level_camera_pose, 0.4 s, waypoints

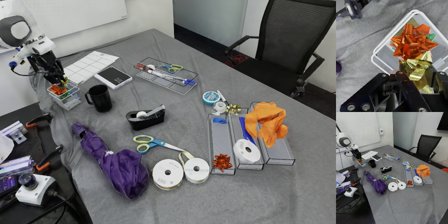R -499 496 755, 11 99 1, -10 0 99, 33. Camera 614, -4 68 74, 100 6 0
R375624439511599501490500599033

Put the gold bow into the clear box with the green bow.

R376625440511599501490500599000
